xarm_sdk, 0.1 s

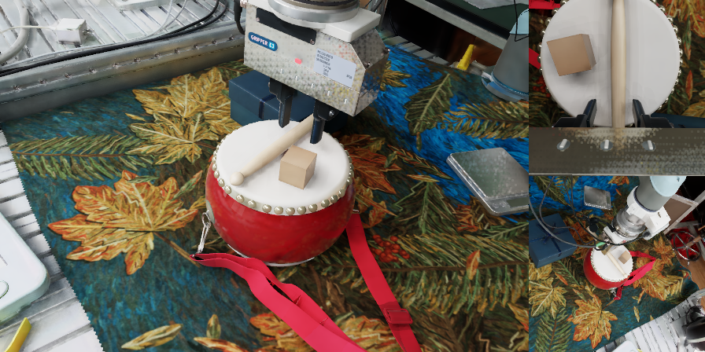R 557 -3 136, 0 0 -100, 29 -96 0, 39. Camera 850 320 445, -45 -59 -67, -82 56 6
arm.set_servo_cartesian([556.6, -2.6, 135.9, -179.8, -0.1, 16.7])
arm.set_gripper_position(302)

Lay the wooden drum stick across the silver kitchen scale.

arm.set_servo_cartesian([556.2, -3.5, 130.9, -179.9, -0.1, 16.5])
arm.set_gripper_position(310)
